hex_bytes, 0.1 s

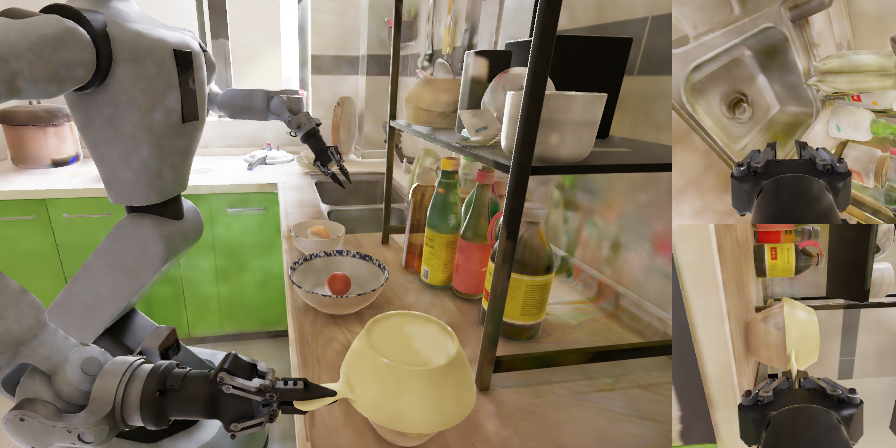R -5 317 324, 100 -6 -7, -7 -100 -2, 7. L 34 300 1145, 61 73 -32, 67 -68 -28, 27. Camera 392, 0 35 94, 100 -1 0

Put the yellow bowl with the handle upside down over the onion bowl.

7FD7E27FD800800800FFF800800800800800800B18
